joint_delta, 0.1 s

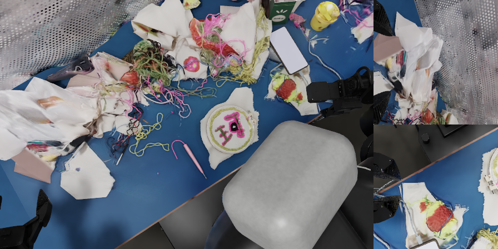R joints 56 -40 -18 -147 41 51 76, 153 -378 81, 6 4 -100, 88 -47 3, 27. L joints 12 17 45 -133 -17 54 -80, 382 447 248, 76 -30 -57, -39 -92 -4, 92. Camera 177 99 1106, 14 -9 -99, -54 -84 0

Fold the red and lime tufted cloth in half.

R481456570529533505492499
